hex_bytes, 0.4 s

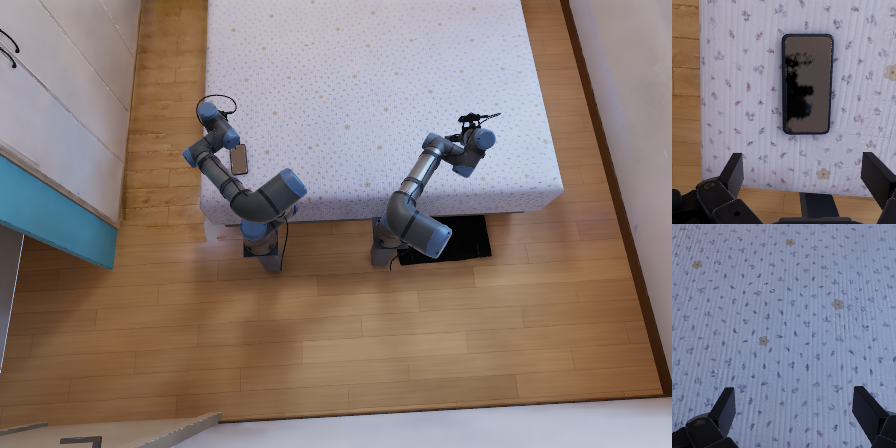R 551 1716 957, -6 86 51, 99 -1 12, 87. L -481 1794 935, 0 100 0, 99 0 15, 87. Camera 2521, 1 95 31, 100 -1 0

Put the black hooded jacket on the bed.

39FC1388A81C8347E2000800800800800800800002
